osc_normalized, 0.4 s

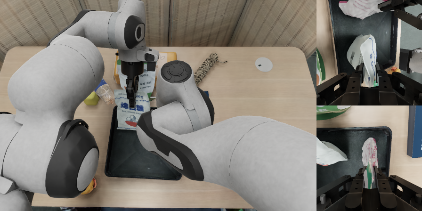R 480 -24 120, -2 1 -100, 1 -100 -1, 13. L 542 108 136, -64 0 -76, -76 -1 64, 19. Camera 216 -9 884, 39 3 -92, 7 -100 0

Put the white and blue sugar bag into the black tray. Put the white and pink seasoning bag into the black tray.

[-0.001, -0.002, -0.003, -0.004, -0.002, 0.002, 0.99, -0.002, 0.000, -0.001, 0.000, 0.000, 0.000, 0.99]
